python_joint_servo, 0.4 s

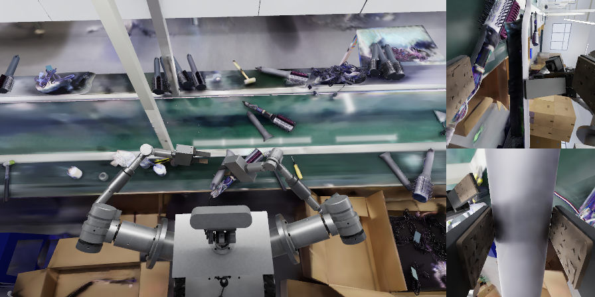R joints 120 -91 -106 -112 49 79 85, 340 -15 142, 23 67 -70, -41 -59 -70, 41. L joints 66 87 -70 -92 -100 57 -20, 405 71 162, -5 -97 -23, -1 -23 97, 73. Camera -130 -6 1287, 46 -1 -89, -3 -100 -1
right.servo_j([2.091, -1.586, -1.857, -1.946, 0.849, 1.384, 1.479])
right.gripper.move(0.041)
left.servo_j([1.144, 1.510, -1.227, -1.613, -1.737, 1.000, -0.358])
left.gripper.move(0.073)

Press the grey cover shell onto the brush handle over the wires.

right.servo_j([2.269, -1.684, -1.904, -1.899, 0.671, 1.711, 1.708])
right.gripper.move(0.034)
left.servo_j([1.136, 1.467, -1.202, -1.624, -1.701, 1.024, -0.388])
left.gripper.move(0.074)
